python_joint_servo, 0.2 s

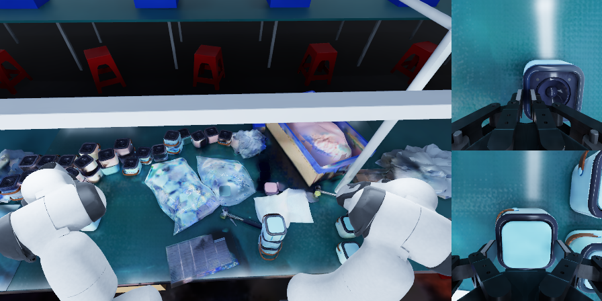R joints -30 11 -11 -142 5 153 -1, 351 -621 84, 0 0 -100, -100 0 0, 76. L joints 22 27 15 -117 -11 142 93, 480 656 86, 0 -1 -100, -100 8 0, 9. Camera -61 11 1114, 65 -4 -76, -5 -100 1
right.servo_j([-0.532, 0.197, -0.197, -2.483, 0.091, 2.674, -0.020])
right.gripper.move(0.076)
left.servo_j([0.387, 0.468, 0.258, -2.037, -0.194, 2.479, 1.631])
left.gripper.move(0.009)

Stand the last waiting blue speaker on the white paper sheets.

right.servo_j([-0.526, 0.187, -0.203, -2.485, 0.076, 2.664, -0.005])
left.servo_j([0.386, 0.463, 0.259, -2.038, -0.192, 2.474, 1.630])
left.gripper.move(0.000)
